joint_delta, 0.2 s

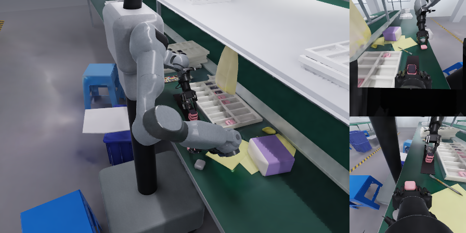R joints 78 -28 -145 98 8 22 -68, 176 -266 15, -12 70 -71, 99 17 0, 50. L joints 50 -49 17 -108 2 27 51, 279 -26 52, -1 -71 -70, -100 2 0, 42. Camera -251 -1084 878, 30 75 -59, 93 -37 0

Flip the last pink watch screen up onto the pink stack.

R454516552532532488490475 L501500498500499498500486
